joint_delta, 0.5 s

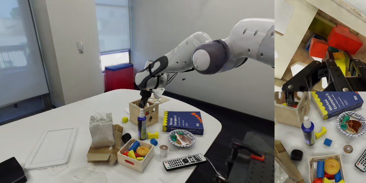R joints -19 77 -2 -51 13 141 -47, 781 -257 94, 24 3 -97, -30 95 -4, 24. Camera 155 523 610, 60 -71 -36, -77 -64 -3

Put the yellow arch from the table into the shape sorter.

R499508500515501502503515
